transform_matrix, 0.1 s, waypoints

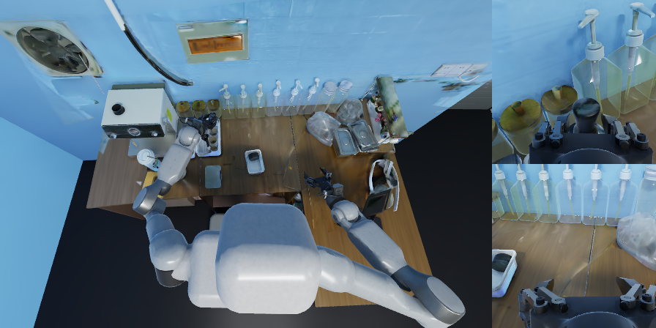R 416 -340 213, 79 21 -58, 25 -97 0, 89. L 757 200 174, 80 -26 -55, -36 -93 -10, 48. Camera 44 -6 1276, 35 1 -94, 1 -100 0
right matrix: 0.560 0.254 0.789 0.416 0.144 -0.967 0.209 -0.340 0.816 -0.004 -0.578 0.213; gripper: 0.089
left matrix: 0.479 -0.364 0.799 0.757 -0.278 -0.926 -0.255 0.200 0.832 -0.100 -0.545 0.174; gripper: 0.048

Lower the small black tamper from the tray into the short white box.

left matrix: 0.103 -0.747 0.657 0.703 -0.661 -0.545 -0.517 0.145 0.744 -0.381 -0.550 0.193; gripper: 0.003
